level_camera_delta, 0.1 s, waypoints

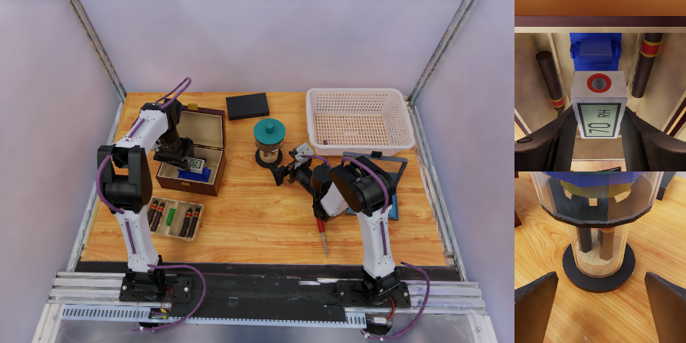R 68 921 582, -62 3 78, 78 0 62, 84. L -244 905 564, -5 100 2, 17 -1 98, 40. Camera 976, -1 86 50, 100 2 0

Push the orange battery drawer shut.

R500498500501499499501 L507508492498501500460
